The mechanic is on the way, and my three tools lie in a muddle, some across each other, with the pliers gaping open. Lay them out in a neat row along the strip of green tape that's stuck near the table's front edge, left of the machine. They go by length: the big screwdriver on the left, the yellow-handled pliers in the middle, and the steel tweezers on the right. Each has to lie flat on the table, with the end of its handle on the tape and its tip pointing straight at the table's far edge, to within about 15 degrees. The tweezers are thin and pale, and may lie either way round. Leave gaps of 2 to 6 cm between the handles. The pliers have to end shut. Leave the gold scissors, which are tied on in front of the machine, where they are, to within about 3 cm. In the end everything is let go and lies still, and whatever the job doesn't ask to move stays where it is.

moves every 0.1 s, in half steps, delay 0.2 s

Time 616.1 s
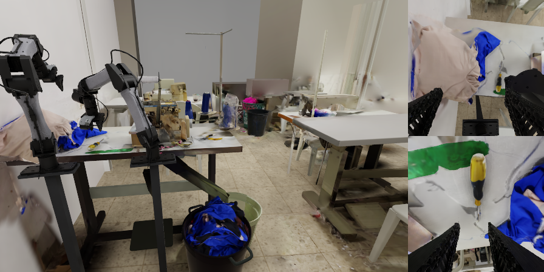C520 R348596530490596525401489504045 L305541520492586550598498520094

R536312517489548544500
R549312527495554548500
R556310534501560552500
R569316544506564559500
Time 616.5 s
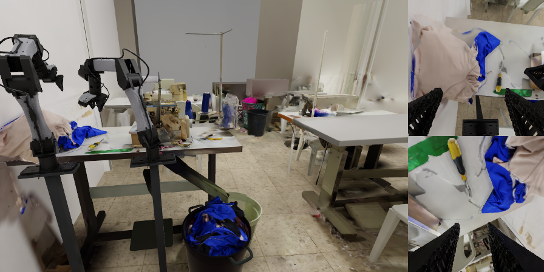C520 R349569538475593528408468524045 L305541520492586550598498520094

R574318550513568564500
R578320558516568572500
R574314564519568579500
R575310572523568586500
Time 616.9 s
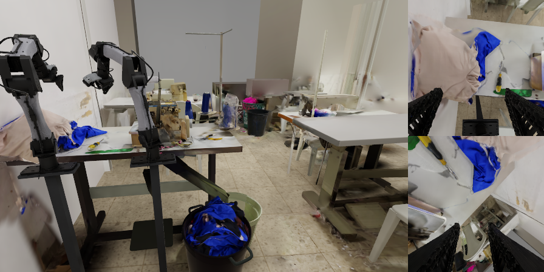C520 R358545547465584542429447547045 L305541520492586550598498520094

R573302577525566592500
R592308575521568593500
R605314570518568595500
R629340555512570591500
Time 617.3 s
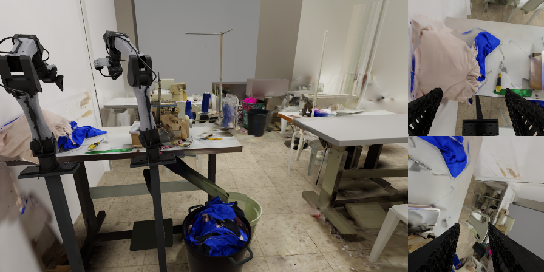C520 R371525560460568561468427560045 L305541520492586550598498520094

R643360542505572587500
R654388528502574580500
R660410517502574574500
R661446513497572567500
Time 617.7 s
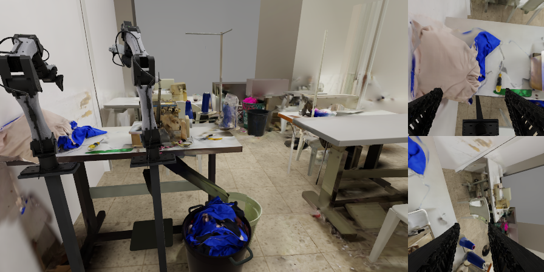C520 R393508574469554579520423561045 L305541520492586550598498520094

R662460510498572566500
R663462503504572568500
R662466496509572570500
R657488485507572571500
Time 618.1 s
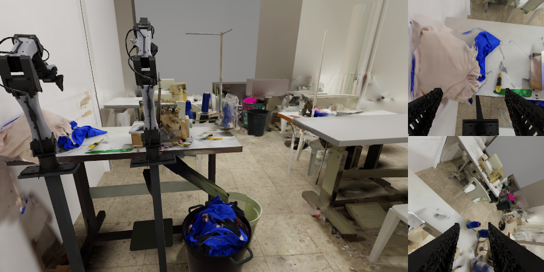C520 R422505580491552585562436545045 L305541520492586550598498520094

R650506478506570574500
R637522468504570573500
R628532463501570572500
R618548455497570567500
